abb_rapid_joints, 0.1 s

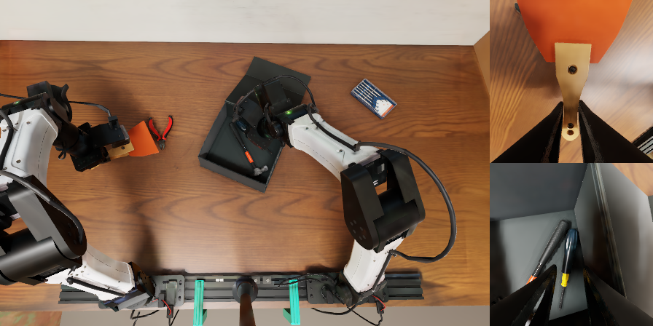R joints 25 116 78 -26 -8 -29, 419 -29 48, 32 30 -90, 83 -55 11, 35. L joints 22 106 79 -64 8 84, 325 363 88, 5 -11 -99, -89 -46 1, 19. Camera 64 27 790, 33 -4 -94, -2 -100 3
T_ROB_R: MoveAbsJ [25.1,116.1,77.5,-25.7,-8.0,-28.9], vmax, fine, tool0;
T_ROB_R: g_MoveTo 34.6;
T_ROB_L: MoveAbsJ [22.0,105.6,78.9,-63.5,7.7,84.1], vmax, fine, tool0;
T_ROB_L: g_MoveTo 19.1;

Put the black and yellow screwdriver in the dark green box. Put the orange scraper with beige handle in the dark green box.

T_ROB_R: MoveAbsJ [25.8,117.6,76.8,-24.9,-7.3,-28.5], vmax, fine, tool0;
T_ROB_R: g_MoveTo 34.9;
T_ROB_L: g_MoveTo 0.0;
